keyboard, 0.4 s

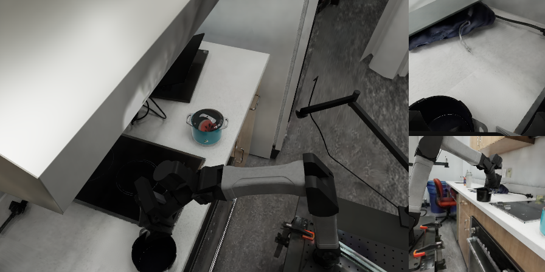R -156 811 371, -78 51 -36, -42 1 91, 48. Camera 883, 0 75 66, 100 0 0

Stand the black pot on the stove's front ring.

-
